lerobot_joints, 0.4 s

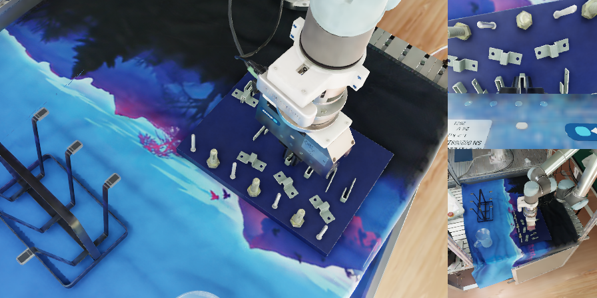R joints 21 -97 125 -118 -90 25, 322 244 31, 0 -1 -100, -5 -100 1, 9. Camera 704 390 725, -39 -30 -87, -68 73 5
{"j1.pos": 21.0, "j2.pos": -96.8, "j3.pos": 125.5, "j4.pos": -118.2, "j5.pos": -89.6, "j6.pos": 25.3, "grip.pos": 9}

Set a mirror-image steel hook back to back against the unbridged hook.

{"j1.pos": 20.5, "j2.pos": -99.4, "j3.pos": 124.5, "j4.pos": -115.0, "j5.pos": -89.4, "j6.pos": 24.4, "grip.pos": 4}
